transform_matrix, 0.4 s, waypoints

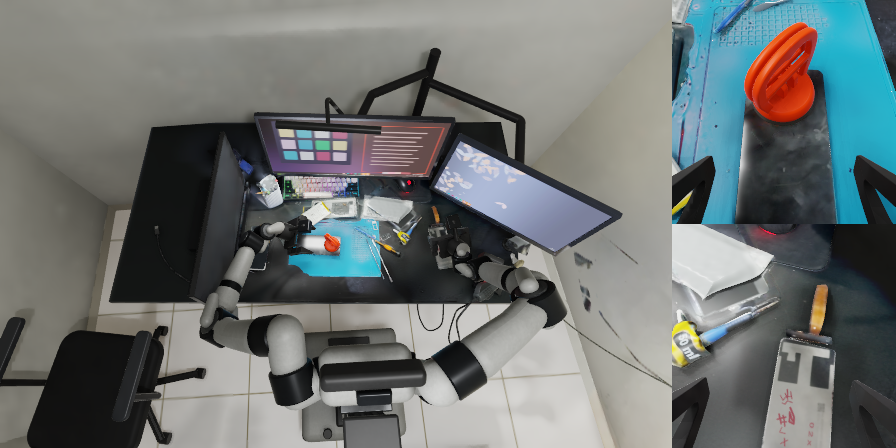R 423 -322 99, 69 16 -71, 24 -97 1, 89. L 447 134 51, -10 -76 -65, -99 12 1, 89. Camera 15 57 1248, 38 -1 -93, -5 -100 -1
right matrix: 0.684 0.242 0.688 0.423 0.180 -0.970 0.162 -0.322 0.707 0.013 -0.707 0.099; gripper: 0.089
left matrix: -0.067 -0.993 -0.099 0.447 -0.645 0.119 -0.755 0.134 0.761 0.013 -0.648 0.051; gripper: 0.089

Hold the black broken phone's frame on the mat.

right matrix: 0.685 0.241 0.688 0.423 0.180 -0.971 0.161 -0.322 0.706 0.014 -0.708 0.099; gripper: 0.090
left matrix: -0.075 -0.993 -0.095 0.444 -0.645 0.121 -0.754 0.132 0.760 0.005 -0.650 0.015; gripper: 0.090
